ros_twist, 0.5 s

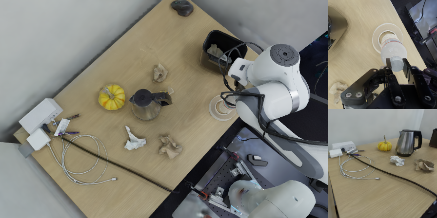R 337 -256 238, -2 0 -100, -82 57 1, 27. Camera 397 114 1069, 14 -16 -98, -75 -67 0

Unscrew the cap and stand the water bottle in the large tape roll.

twist: {linear: {x: 0.001, y: 0.000, z: -0.023}, angular: {x: 0.00, y: 0.00, z: 0.00}}
gripper: {position: 0.000}
